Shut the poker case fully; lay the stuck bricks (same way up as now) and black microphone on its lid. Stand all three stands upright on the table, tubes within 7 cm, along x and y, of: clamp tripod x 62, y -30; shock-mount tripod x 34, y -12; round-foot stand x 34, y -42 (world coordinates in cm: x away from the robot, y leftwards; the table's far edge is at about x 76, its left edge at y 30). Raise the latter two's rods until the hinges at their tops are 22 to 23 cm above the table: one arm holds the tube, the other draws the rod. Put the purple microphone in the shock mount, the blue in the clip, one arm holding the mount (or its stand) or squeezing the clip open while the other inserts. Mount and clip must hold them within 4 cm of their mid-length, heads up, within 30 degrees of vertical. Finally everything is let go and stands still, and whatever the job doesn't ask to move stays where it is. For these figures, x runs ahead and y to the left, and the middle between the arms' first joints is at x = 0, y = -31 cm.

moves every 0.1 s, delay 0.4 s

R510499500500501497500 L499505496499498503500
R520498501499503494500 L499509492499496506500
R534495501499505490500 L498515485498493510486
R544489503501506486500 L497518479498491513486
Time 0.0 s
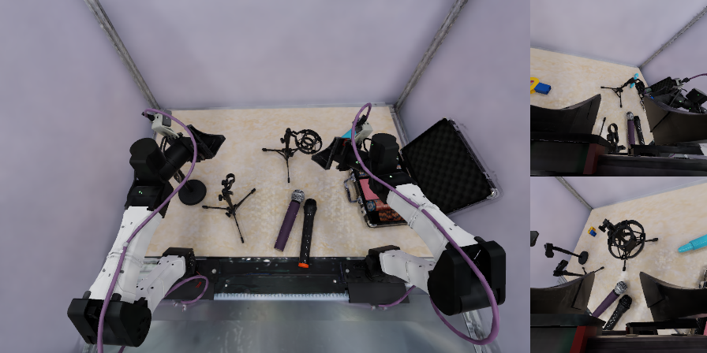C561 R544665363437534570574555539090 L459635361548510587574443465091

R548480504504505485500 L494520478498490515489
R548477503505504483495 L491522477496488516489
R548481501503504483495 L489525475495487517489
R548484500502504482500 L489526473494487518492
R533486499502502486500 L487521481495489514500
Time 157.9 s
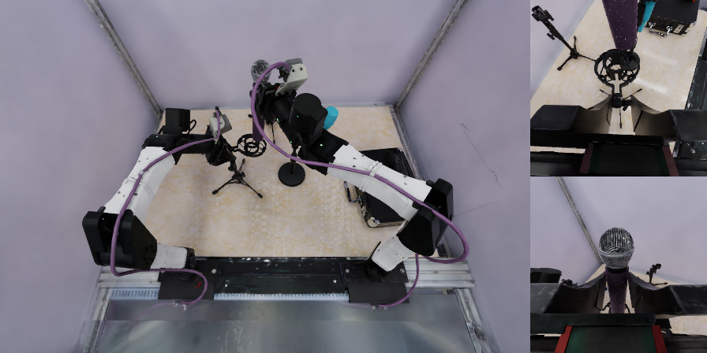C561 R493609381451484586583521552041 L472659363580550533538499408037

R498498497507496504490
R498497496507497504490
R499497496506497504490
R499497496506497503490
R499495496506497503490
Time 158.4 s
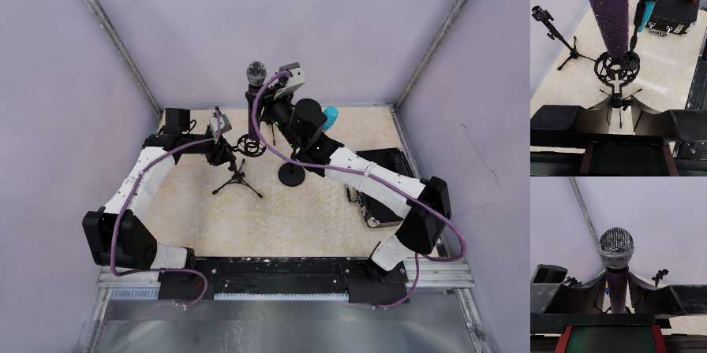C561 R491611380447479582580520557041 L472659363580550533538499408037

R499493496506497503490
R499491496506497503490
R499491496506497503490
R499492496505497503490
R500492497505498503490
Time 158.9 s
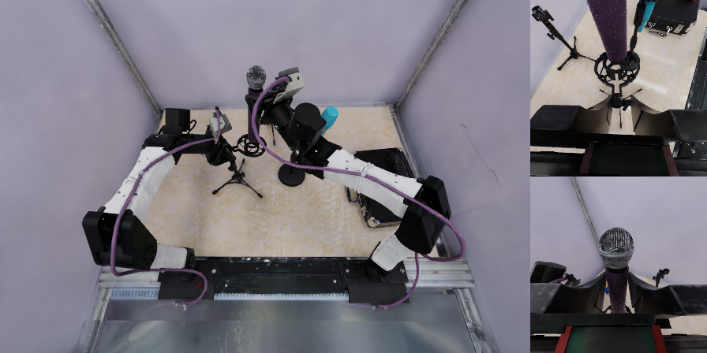C561 R491613380447479582580520557041 L472659363580550533538499408037

R501492498504499503490
R502492499503499502490
R502494499
R502497500
hold
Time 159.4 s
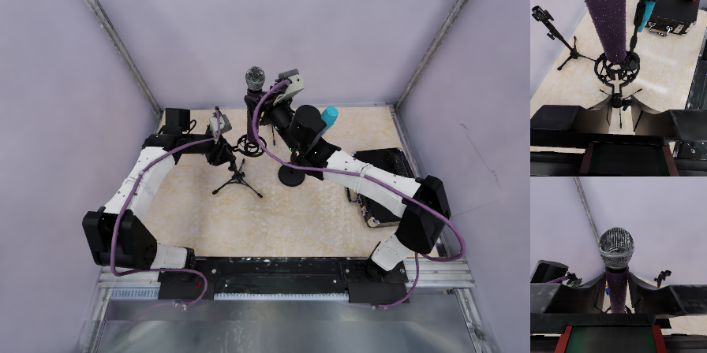C561 R490612379445475580578519559041 L472659363580550533538499408037

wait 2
R502503499500501500490
R503507498501501500490
R503511497502501500490
R504511496
R504506495503501502490
R503502495504500503490
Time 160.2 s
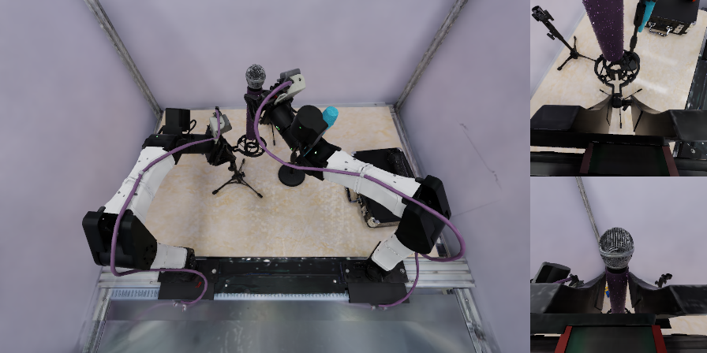C561 R490613379445474579578518560041 L472659363580550533538499408037

R502503495503501503490
R501507496
R500511497
R499515497
R497525498
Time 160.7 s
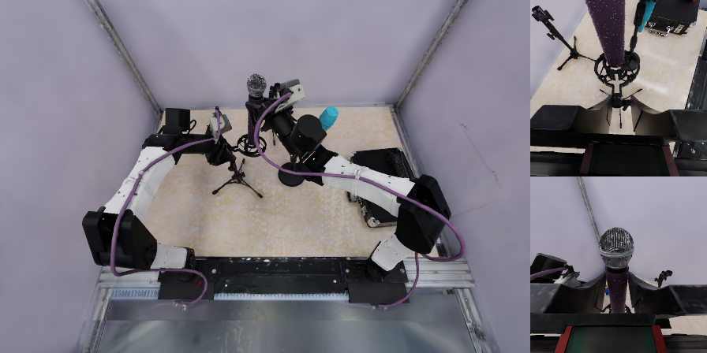C561 R490618378445472578577518561041 L472659363580550533538499408037

R495534498498501498490
R494542499497501497490
R492547500497502496490
R492547499497502496490
R493545499497503496490
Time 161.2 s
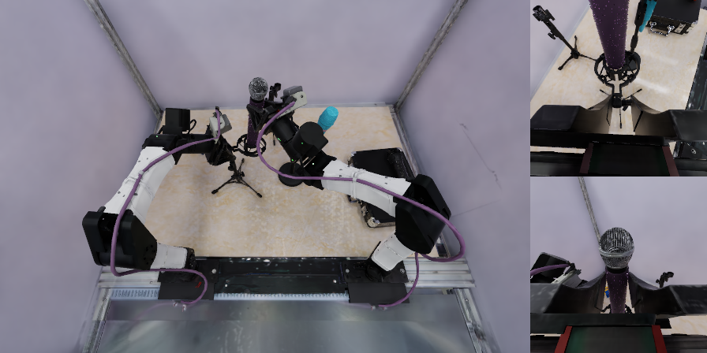C561 R491620377446467577577518562041 L471659363580550533539499408037

R495537500498506497490
R497530501497509497490
R498525502497511497490
R499521502497511497490
R500520501497510497490
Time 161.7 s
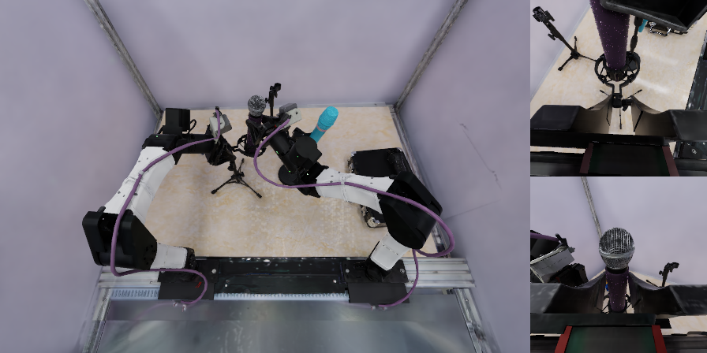C561 R489634375444470577576518562041 L472659363580550533538499408037

R499522501497510496490
R499523501496510495490
R498525501496510495490
R498526502495510494490
R498527502495510493490
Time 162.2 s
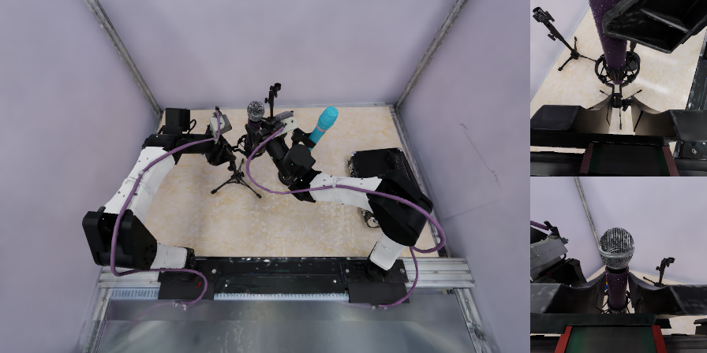C561 R488637375451470582581518555041 L472659363580550533538499408037

R497528502495510493490
R496529502494510492490
R496530502494510492490
R495531502493510491490
R495531503493510491490
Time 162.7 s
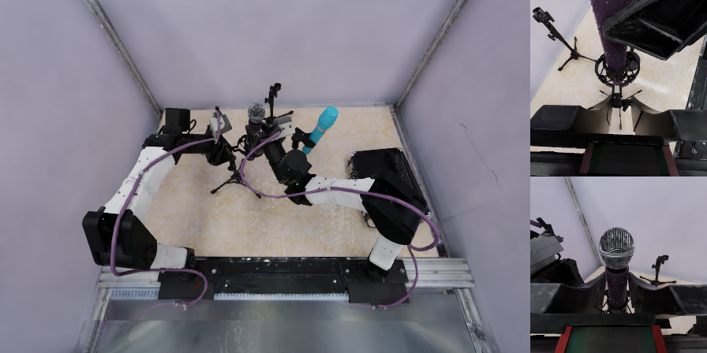C561 R489638375458470586586519548041 L472659363580550533538500407037

R495532503493510490490
R494532502493510490490
R495532502493510490490
R495532502493509489490
R494532502493509489490
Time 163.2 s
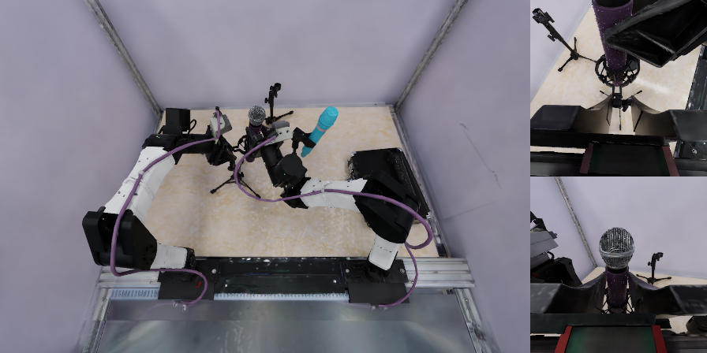C561 R489641375466471589589520541041 L472659363580550532538500407037

R494531502493507489490
R494530502493506489490
R494529502494504489490
R494528502494503489490
R494528502494503489490
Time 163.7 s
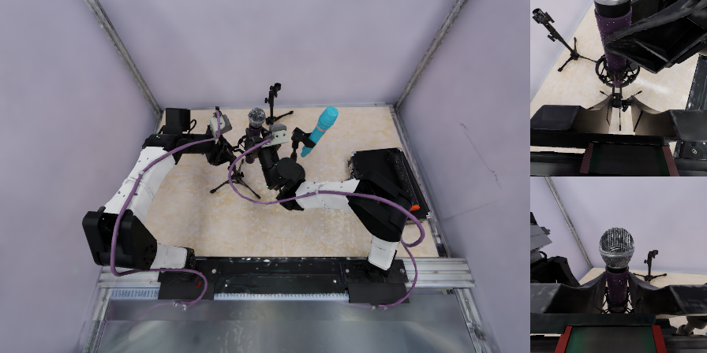C561 R488642375472471592592520534041 L472659363580550532538500407037

R494528502493503489490
R494527502494503489490
R495525501494502490490
R496523501495501490490
R496521501495500491490
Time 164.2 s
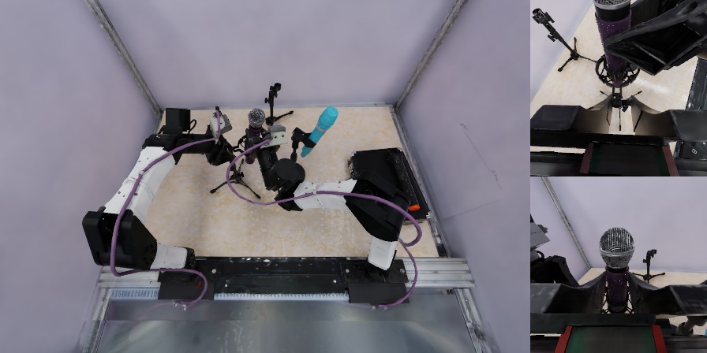C561 R488643375474472593593520532041 L472659363580550532538499407037

R497519501496500491490
R497519501496500492490
R497518501496499492490
R498518501496500492490
R498517500496500493490
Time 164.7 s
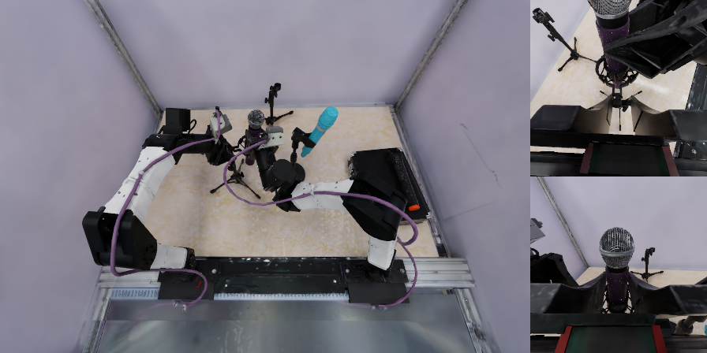C561 R488644375475473593593519530041 L472659363580550532538499407037

R498516500497500493490
R498516500497500493490
R498516500497498493490
R498517500497497494490
R498517500497495494490
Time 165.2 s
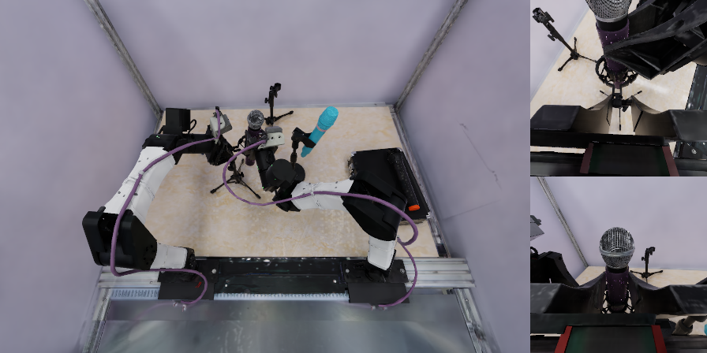C561 R488645375475474593594518530041 L472659363580550533538499407037

R498518500497494494490
R498518500498492495490
R496518499498489495490
R496518498498488495490
R496517498498488496490
R498515498498488497490
R498515498498488497490
R498515497498487497490
R498516497498487498490
R498515497498487498490
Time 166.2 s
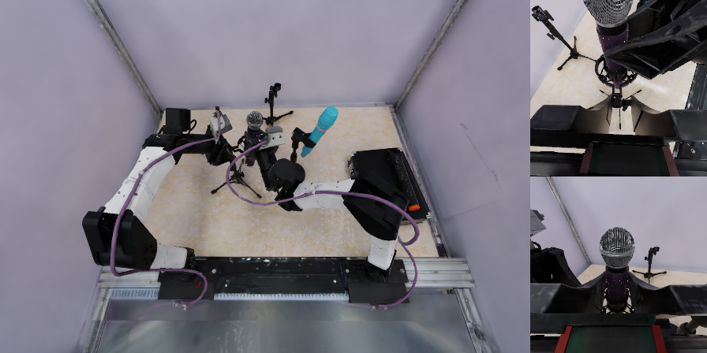C561 R487646375468473591591517537041 L472659363580550532538499408038

R498515497498487499490
R498515497498487499490 L500499501
R498515497498486499490
R497515496498486499490
R497516496497486499490
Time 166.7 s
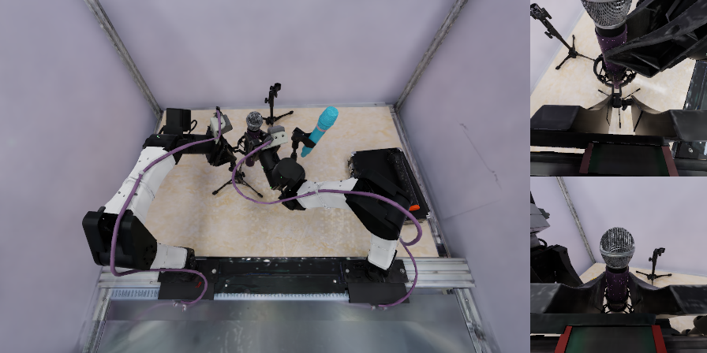C561 R487646375462472588588517544041 L472659362580551532538497408038

R497516496497486498490
R497516496497486498490
R497516496497488498490
R498517495496490498490
R498516495496491498490
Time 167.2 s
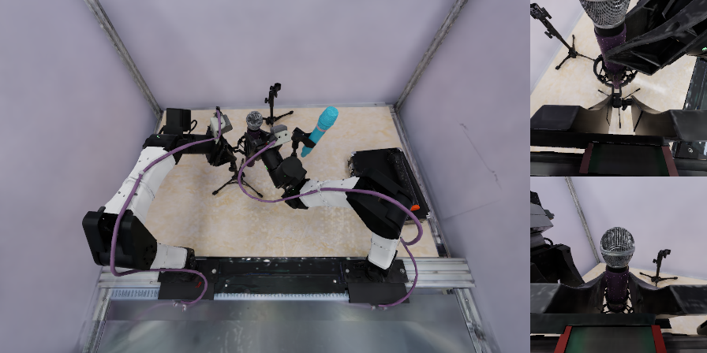C561 R487647375456470585585517550041 L472659362580551532539497408038

R498516496496492497490
R498516496496493497490
R498516496496493497490
R498516496496493497490
R498516496496493497490
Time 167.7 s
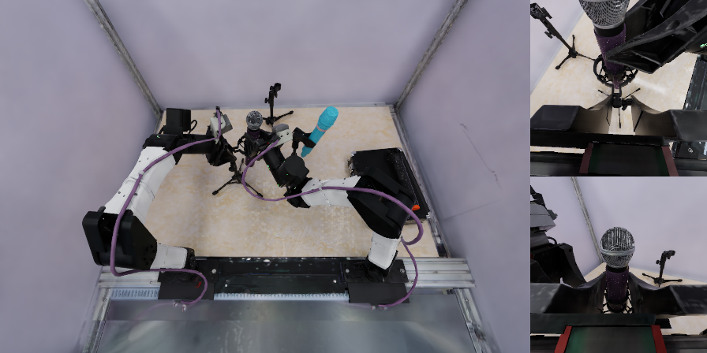C561 R486647375452469582582517554041 L472659363580551532539497408038

R498516496496493497490
R498516496496493497490
R498516496496493497490
R498516495496493497490
R498516495496493497490
R499513496497495498490
R499509498498497499490
R499505499499498500490
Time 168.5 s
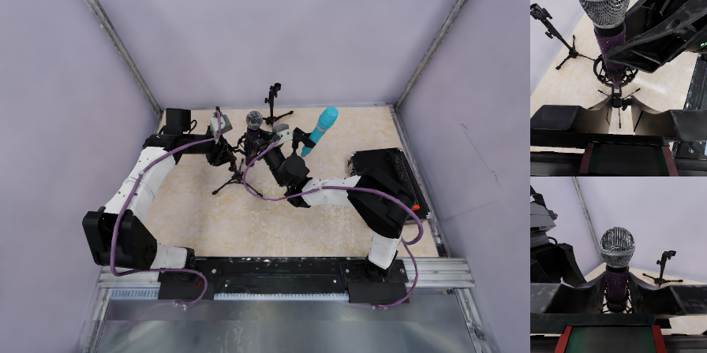C561 R486647375452469582582517554041 L472659363580550532539498408038

R499502500500500500490
R500502501500500500524
R501502501500500500524
R500502501500499500523
R502485498502498507500
R505470496505498511500
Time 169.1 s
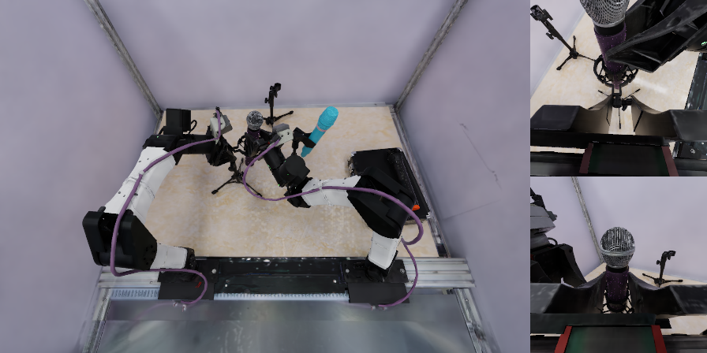C561 R486649376452472583583515553051 L472659363580550532538499407038

R505470497505498511500
R505471497505498511500
R505471497505498511500
R504472495505498511500
R503472495505498510500
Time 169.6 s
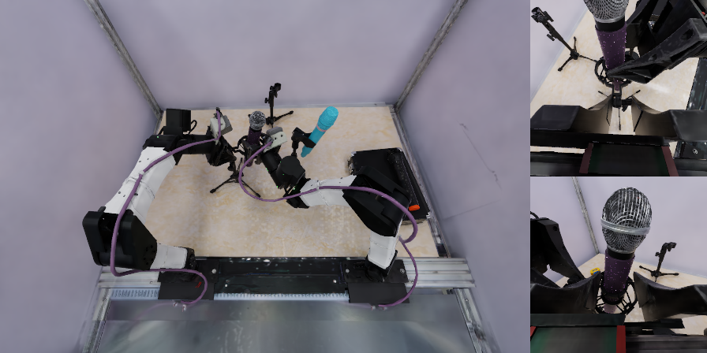C561 R485655376450479584584511553064 L472659363580550532537500407038

R504473496505499510500
R508478489504499508500
R512487482503500505500
R517498471 L500499499499500499521
R519503466 L500499500499500500521
R525505465498503499500 L500499500499500500520
R531504469495506497500 L499502501
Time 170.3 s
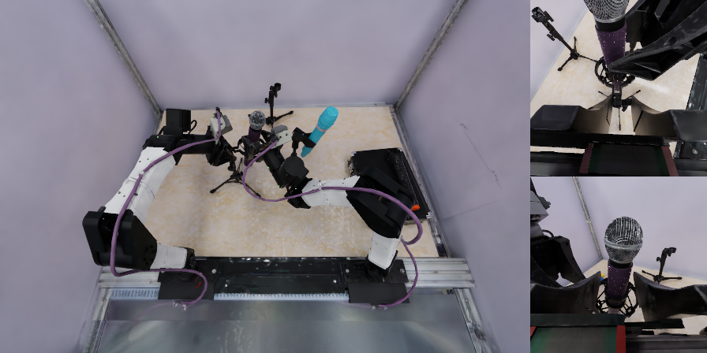C561 R488649374451471583582517554064 L472659363580550533538500407038

R533504478494508496500 L498505501
R537507483491511494500 L498506501
R537516486488512491500 L498506501
R539527487484513487500 L498506501
R528529492486511488500 L498506501
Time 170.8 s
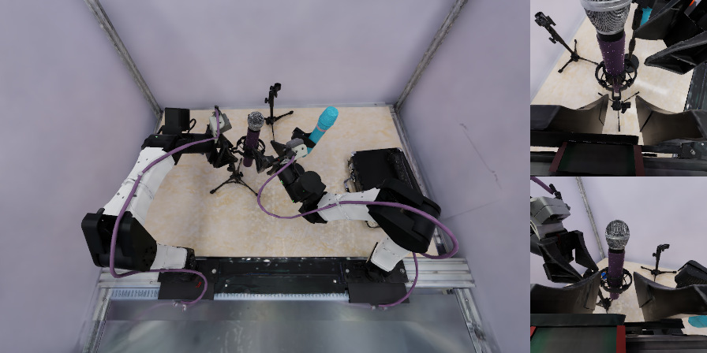C561 R499646361453471583582519553064 L472657363581548533538499407058

R529530493485511488500 L493502499
R530534493483511486500 L487498497
R537538490481512485500 L482495495
R543531490482512486500 L476494495500497501500
R546531492483513486500 L475493493500497500500
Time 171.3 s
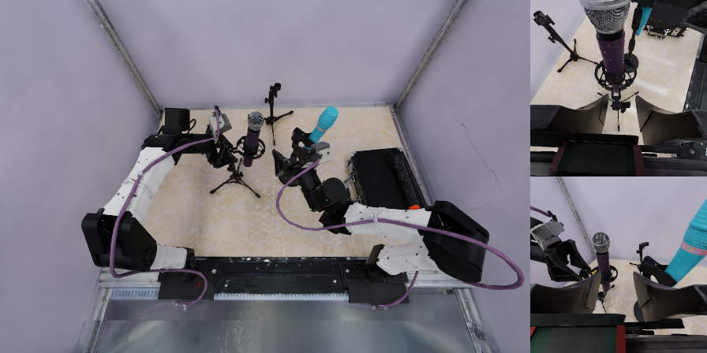C561 R513642355463477590588522542064 L472658362581549532537498407058

R545535495482512484500 L474491492500496499500
R546538499482512484500 L479493497502493498500
R549537503483513484500 L485497503503490498500
R551533505484513485500 L490503507503487497500
R536530504486509487500 L493508507501488498500
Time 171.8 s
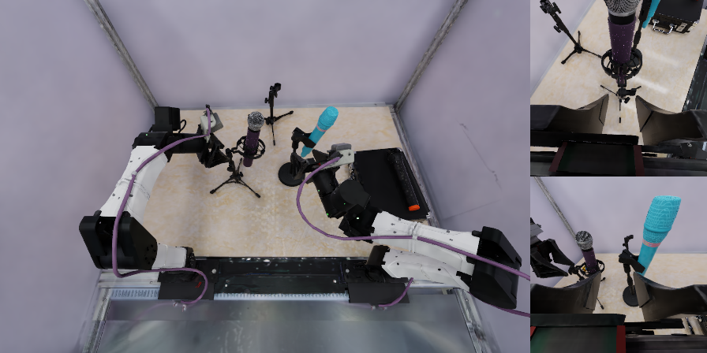C561 R530642350473492596593523529064 L462657363577552537544498410058

R534526506487508488500 L490512513500485499500
R533520508489506490500 L487512518501483499500
R540515511490507491500 L486515520501480499500
R530508508492504493500 L488512515502483499500
R528504508492503494500 L487509517503482500500
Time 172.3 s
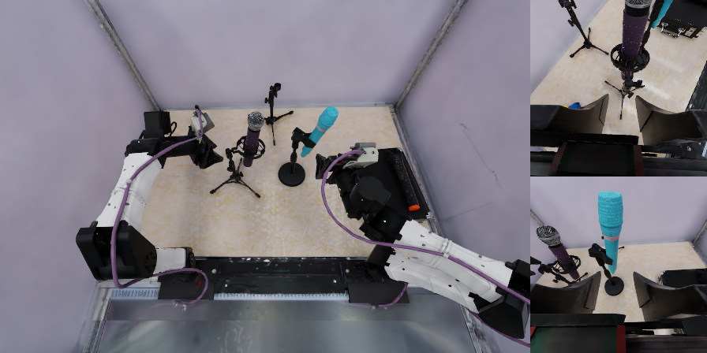C561 R546646351485503599597519514064 L459657364574549545553498415058

R528503509492502494500 L487508518503482500500
R537500512492505495500 L486510520503480500500
R528502510493503495500 L488509516503483500500
R525502509492502495500 L488510517503482499500
R527500509492502495500 L489509517504482499500
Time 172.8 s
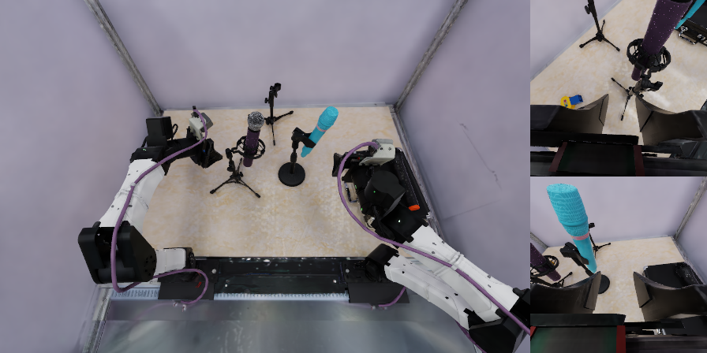C561 R561648354494509599599515504064 L456662369565550557567498426058

R538497510492505495500 L488511519504480499500
R529497508493504495500 L491507515504484500500
R527498508493503495500 L490506516504483500500
R529500508491503495500 L489508517503482500500
R540500510490505495500 L487513517502479499500
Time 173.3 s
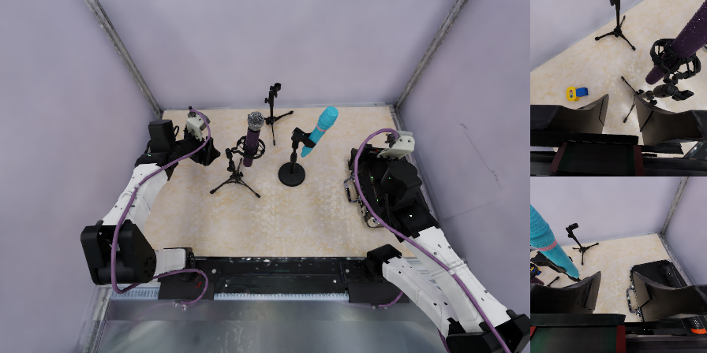C561 R576647357505514599599515493064 L451667374553550569580497440058

R532500509491504495500 L489513514502483499500
R529500508491503496500 L488515514501482499500
R530500507491503496500 L487516515501481499500
R541497508490507496500 L486518515500479499500
R534497507492506496500 L489517512500483500500
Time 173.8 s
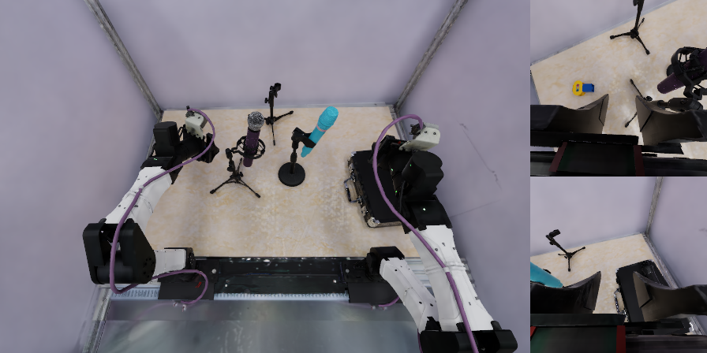C561 R591645359516518597597513482064 L448668379540548578590498456058

R532499507491505496500 L487516511500482500505
R534501506490505496500 L486516511501481500505
R545497505490508496500 L485518512500479499500
R536494505492507496500 L488516509500483499500
R535497506491506496500 L486516509500482499500
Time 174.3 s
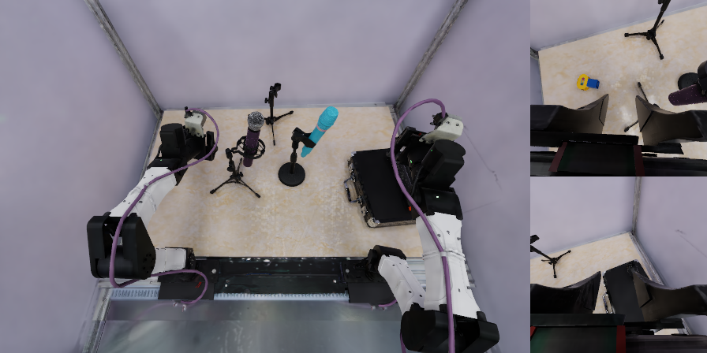C561 R603645361523524594596511474064 L445672382526550583596498471059

R536499505490506497500 L485515508501481500500
R547498505489509497500 L484516509500478500500
R537500505491507497500 L488515506500483500500
R531501504491505497500 L485517506499479499500
R528502504492505498500 L481516507500475499500
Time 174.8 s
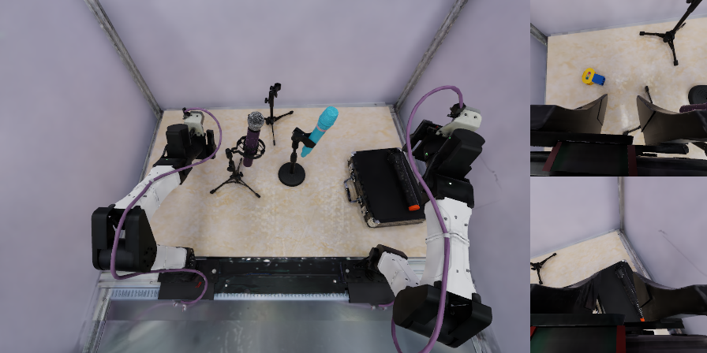C561 R616642361533530590593508463064 L441676385511551585599497489062

R524499504493504498500 L478518509499470499500
R518501504494503498500 L476518509498468500500
R509504503494501498500 L475512510499466500500
R507503502495500498500 L475509510500465500500
R507502502495500498500 L477510509500464501500
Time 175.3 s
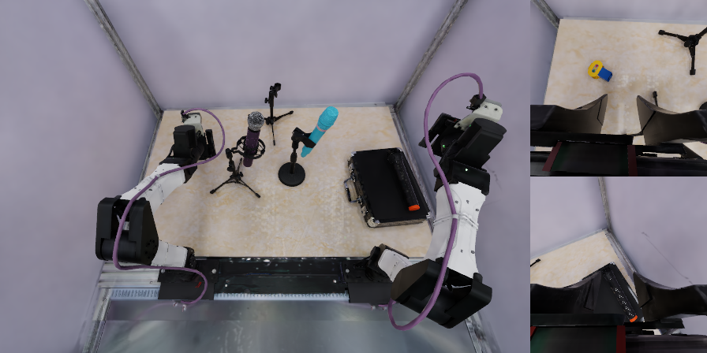C561 R628641362542534584589505454064 L437683387493556583599497510062

R507502502495500498500 L478514508499464501500
R506502502496501498500 L482516508500464502500
R505503501497501499500 L484515508500464503500
R503503499 L488513510502464505500
L490511511503465506500
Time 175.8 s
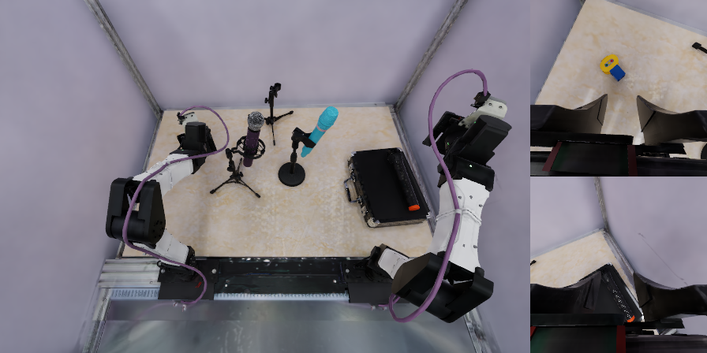C561 R630641363542536583589503454064 L431688392466559573590497544062

R501498500 L490508505503472507500
R501498500 L491507501502475507500
R501498500 L491505498502478508500
L493502502503480508500
L495503501502483508500
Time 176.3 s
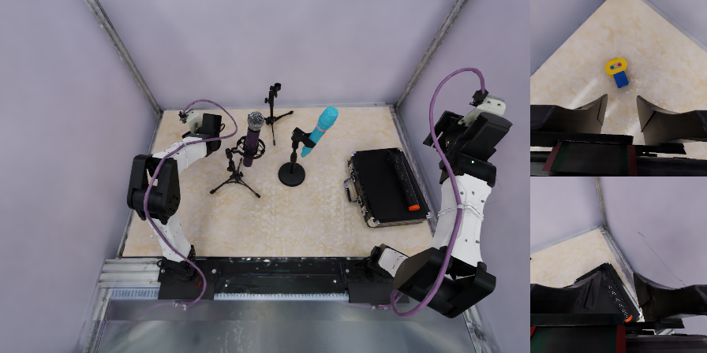C561 R630642363542538582589501455064 L430693400444560557570498571062

L494504497501486508500
L494503497501487509500
L494502497501487509500
L496502500501487509500
L495501498501489509500
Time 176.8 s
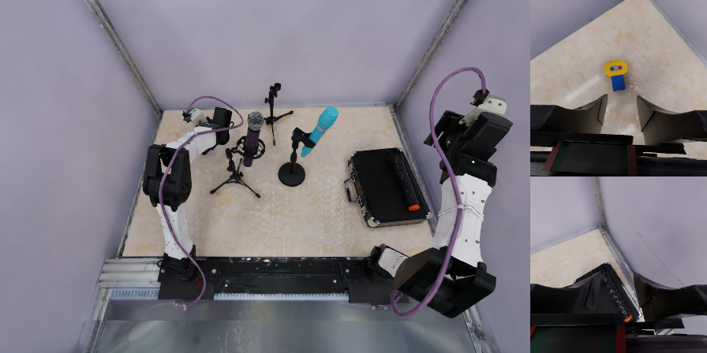C561 R631642363542538582589501454064 L431695403433558547556497583062

L494501494500492508500
L492500490499494508500
L492499492500496508500
L493498495500497508500
L493498496501497508500
